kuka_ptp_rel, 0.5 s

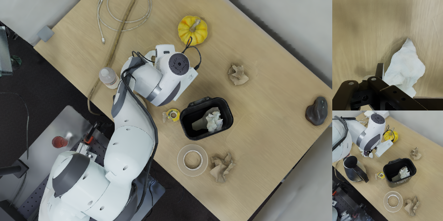R joints 115 -23 -113 -129 -7 136 -85, 519 55 84, -7 25 -97, -100 -1 7, 80. Camera 333 -157 1354, 8 7 -99, 65 -76 0

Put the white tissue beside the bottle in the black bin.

PTP_REL {A1 14.64, A2 -3.31, A3 -11.29, A4 0.04, A5 -11.95, A6 5.10, A7 12.12}
GRIP(80.1)
